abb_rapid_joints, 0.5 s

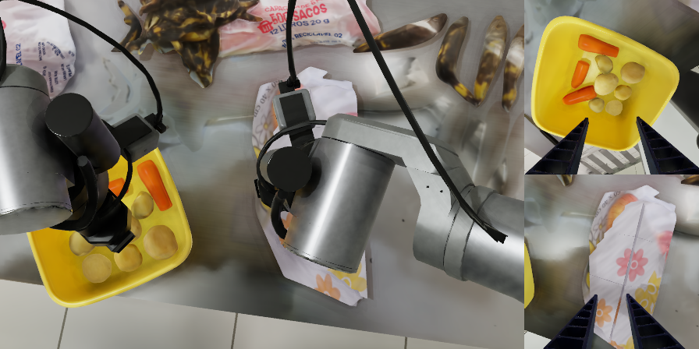R joints 42 -167 -67 -112 -110 51 -33, 386 -50 119, 31 13 -94, 38 -93 0, 38. L joints 73 140 104 -119 113 90 60, 294 192 150, 0 -1 -100, -59 -81 1, 63. Camera 207 -21 838, 24 3 -97, 13 -99 0
T_ROB_R: MoveAbsJ [42.0,-166.8,-67.3,-111.6,-109.9,50.5,-33.2], vmax, fine, tool0;
T_ROB_R: g_MoveTo 38.3;
T_ROB_L: MoveAbsJ [72.7,140.1,104.2,-118.9,113.1,90.2,59.6], vmax, fine, tool0;
T_ROB_L: g_MoveTo 62.5;

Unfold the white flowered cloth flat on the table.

T_ROB_R: MoveAbsJ [43.5,-171.7,-68.9,-106.0,-112.9,52.2,-34.3], vmax, fine, tool0;
T_ROB_R: g_MoveTo 34.8;
T_ROB_L: MoveAbsJ [70.1,139.6,101.1,-119.1,113.8,88.8,60.3], vmax, fine, tool0;
T_ROB_L: g_MoveTo 62.4;
